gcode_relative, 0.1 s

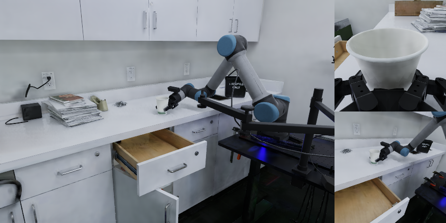R 545 430 39, -5 94 -34, 100 5 -1, 71. Camera -559 1314 457, 73 -62 -30, -64 -76 1

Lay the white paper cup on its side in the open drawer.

G91 G1 X0.2 Y0.0 Z4.9 A0.0 B0.0 C0.0 S70.9
